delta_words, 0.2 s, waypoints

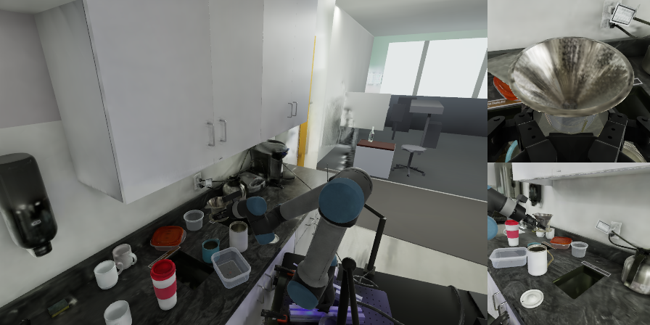R -114 648 1011, -60 52 61, 71 0 70, 68. Camera 866, 0 35 94, 100 0 0

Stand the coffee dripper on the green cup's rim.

R left 19 down 57 near 78 cw 2 tipleft 1 close 40
